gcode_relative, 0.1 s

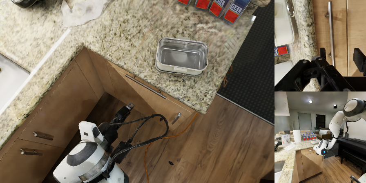R 664 186 -19, 90 -12 -41, -40 12 -91, 45. Camera 507 61 794, 27 16 -95, 50 -87 0

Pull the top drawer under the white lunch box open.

G91 G1 X3.3 Y-0.1 Z-2.5 A-0.5 B-0.4 C0.8 S44.9
